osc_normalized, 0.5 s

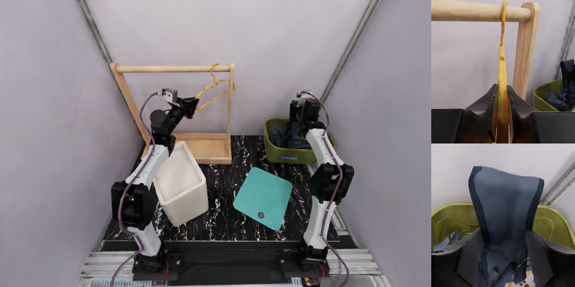R 631 -401 312, 95 -22 -23, -17 -96 22, 55. L 519 145 476, 73 -55 41, -62 -78 6, 11. Camera -115 55 869, 69 0 -73, -1 -100 -1

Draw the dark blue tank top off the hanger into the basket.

[-0.073, -0.369, -0.077, 0.558, -0.116, -0.368, 0.12, 0.000, 0.000, 0.000, 0.002, 0.004, -0.002, 1.00]
